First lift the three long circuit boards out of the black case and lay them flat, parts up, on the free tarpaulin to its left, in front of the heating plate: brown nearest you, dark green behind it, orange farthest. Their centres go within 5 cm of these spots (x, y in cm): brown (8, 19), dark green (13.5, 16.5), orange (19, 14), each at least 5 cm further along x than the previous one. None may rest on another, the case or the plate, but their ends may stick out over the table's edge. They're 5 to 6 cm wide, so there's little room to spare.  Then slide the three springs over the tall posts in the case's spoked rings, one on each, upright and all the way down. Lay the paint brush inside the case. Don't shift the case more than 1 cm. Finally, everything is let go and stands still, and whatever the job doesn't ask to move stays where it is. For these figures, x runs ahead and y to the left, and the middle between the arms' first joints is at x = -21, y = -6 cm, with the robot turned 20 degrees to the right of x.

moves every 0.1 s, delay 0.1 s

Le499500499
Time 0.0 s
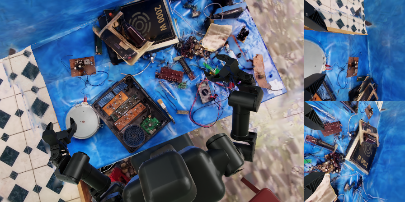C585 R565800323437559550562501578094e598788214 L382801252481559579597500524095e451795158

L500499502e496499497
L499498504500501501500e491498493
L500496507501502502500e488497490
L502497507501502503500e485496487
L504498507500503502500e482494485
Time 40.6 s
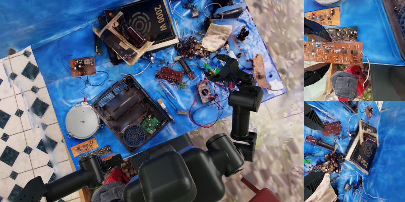C585 R565800323437559550562501578094e598788214 L426839188488599495539500408053e390717167

L501517500
L501512501
L501510501
L501508502
L501507501
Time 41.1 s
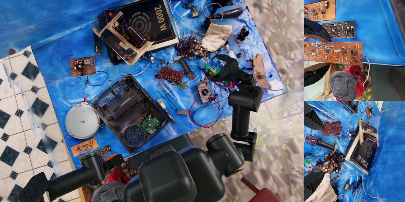C585 R565800323437559550562501578094e598788214 L426845188488599494540499408053e390722170

L501507502
L501507502
L501506502
L501505502
L501503502500500500514
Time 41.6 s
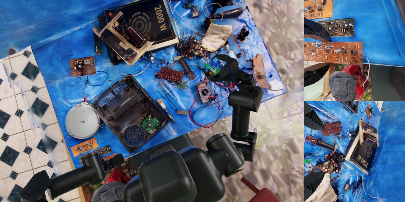C585 R565800323437559550562501578094e598788214 L426848188488599494540499408053e390724171

L500501502501500500505
hold
hold
L502500501
L502500501
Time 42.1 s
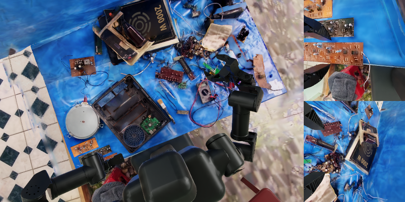C585 R565800323437559550562501578094e597788214 L426849188488599495540500408059e390724171

hold
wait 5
R494496497507498501491 L500486500
R488492494514496502491 L500473500
R487495491513495498486 L491468506500501498500
R489497492511495493490e514490479 L484469510501501497500
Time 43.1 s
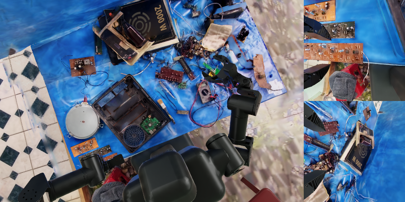C585 R562798322434553554559491580087e595789208 L427842188490599494539499408059e390720168

R489497493508495493494e522486483 L481473511502500498500
R490501490506496492491 L477481513500499502500e503479486
R488500492507497491493 L469486517499499506500e502489497
R486500491507496491495e517487487 L467488520499500507500
R489500493505497494500e521485492 L477491515499500505500
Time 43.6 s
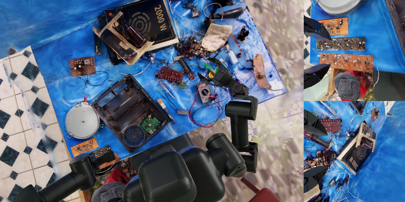C585 R556796319439553559550469581073e601784200 L415831195487599493539499408059e391706163

R490503492503497493493 L477491515499500505500
R487504492504498490494 L472489516498500505500
R485503491506497489495 L467487521498500507500e502493506
R488502492504497494500e516487497 L477492514499500505500e500499501
R486504491503498490494e521485503 L482494512499500504500
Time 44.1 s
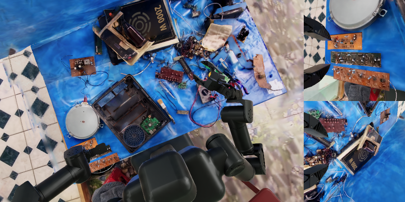C585 R551797316444556561543457579067e607779198 L403827202479597490539499408059e392701166

R483508488504498483494 L477492512498499504500
R475508485503496482490 L482493511499500503500
R477511485502496482493 L492497505
R477512487502496482491 Le498506494
R477513487501496482494 Le497507492
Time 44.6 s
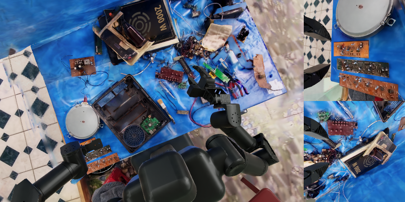C585 R545802311462567564525441577057e616773208 L397825206475596489538499408059e393700168

R478514487499496483491
R479515488498496482494e488503567
R481518490498496481492e475509559
R481522490498495481494
R484522493498495481492
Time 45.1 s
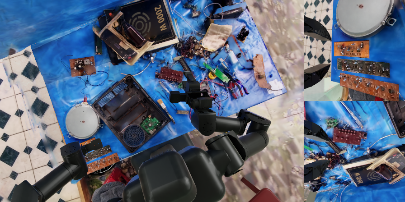C585 R537809306483577562500438578046e613774237 L397825206475596489539499408059e392701167

R487521495498497481495 Le498507493
R489522496497497481493e467528486 Le498507493
R491523496496497481495e470526479 L502500499
R496524495496498482493
R495524496497497482495
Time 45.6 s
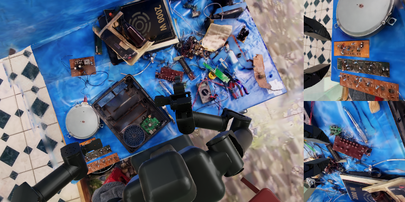C585 R530820303507582557474446580036e597785238 L397825205476596488539499408059e392703165

R494525497496497484492e470519473
R497526495494498488494e475514478
R499522497495499490500 Le498506494
R500514499498500493500 Le498507494
R498511500499500496500e486506487
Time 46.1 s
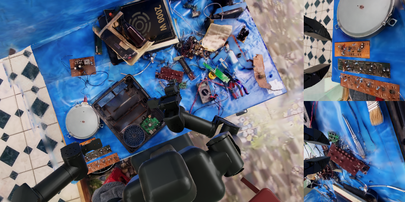C585 R528831301524582553459459582028e585792229 L396824206475596489539499408059e392703164

R498511500498499497500e486506483
R500512499498500497500
R501509500499500497500
R500507500
R499505501499500498500e492502493
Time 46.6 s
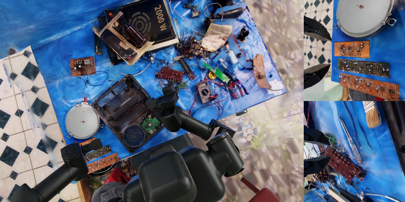C585 R528836301528581551456463582028e580793225 L397824206475596489539499408059e391704164

R498505501e491503492 Le499506495
R499506500499500499500 Le498506495
R501506500
R500504499500500498500
R500502499
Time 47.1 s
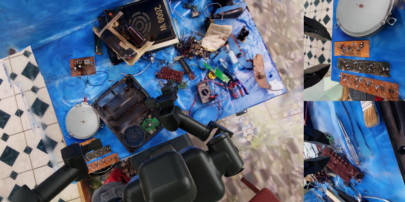C585 R527838301530581551455465582028e578794223 L397825205476596488539499408059e391705162

hold
hold
hold
hold
hold
